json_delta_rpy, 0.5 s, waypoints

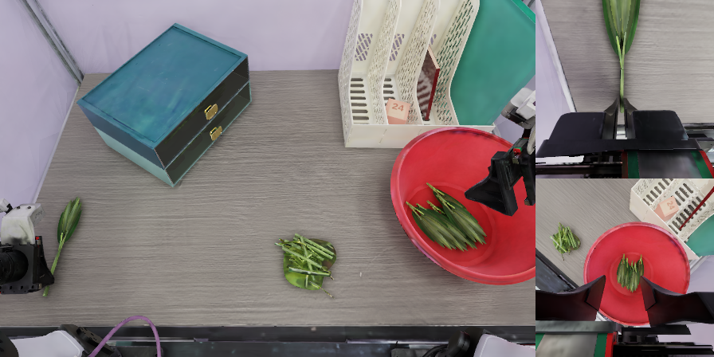R 279 -348 214, 54 51 -67, 68 -73 -1, 71. L 159 467 24, 41 -2 -91, 2 -100 3, 6. Camera -7 4 707, 50 2 -86, 1 -100 -2

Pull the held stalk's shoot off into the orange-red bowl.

{"right": {"position": {"x": -6.9, "y": 48.5, "z": 19.5}, "rotation": {"roll": -1.4, "pitch": -5.9, "yaw": 10.8}, "grip": 0.83}, "left": {"position": {"x": 4.1, "y": -41.2, "z": 77.7}, "rotation": {"roll": 4.2, "pitch": -2.8, "yaw": -15.9}, "grip": 0.02}}
